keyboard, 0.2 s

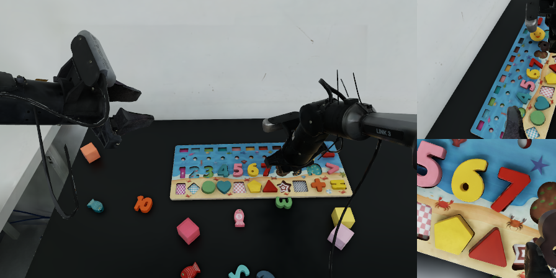R 162 584 437, -9 98 20, 95 2 30, 25. L -129 316 366, 67 55 50, 44 25 -86, 49. Camera 642, -4 73 68, 100 5 0

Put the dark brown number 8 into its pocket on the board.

R> a1 f6 w7 e2 x25
